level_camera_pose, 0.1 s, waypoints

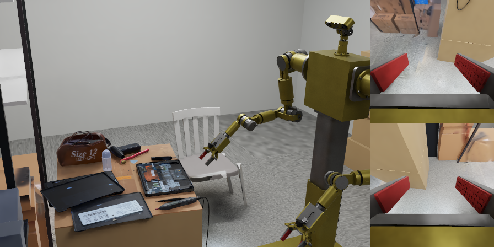R 104 1055 2232, -67 70 -25, -34 2 94, 83. L 426 1067 1440, -64 71 -29, -39 2 92, 83. Base. Head 0 43. Camera 852, 0 34 94, 100 0 0
R526764808433570475466502594083 L606767610436571471461502592083 B500500500 E500500

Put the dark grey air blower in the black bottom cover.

R526763807433570475466502594045 L607766610437572471460503592070 E500499
